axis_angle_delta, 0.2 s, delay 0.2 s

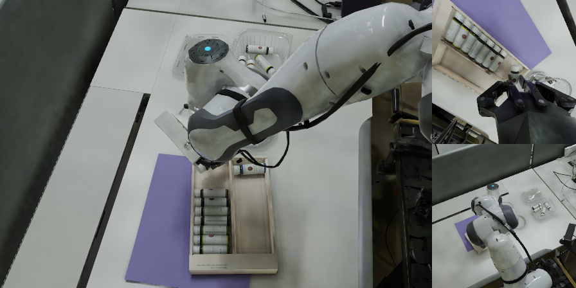R 605 -146 65, 0 0 -100, 73 -69 0, 23. Camera 498 471 996, 9 -58 -81, -99 -16 0

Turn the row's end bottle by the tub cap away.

position: 0.2 0.1 -0.2; rotation: -0.01 0.01 -1.00 33.8; gripper: 0.0
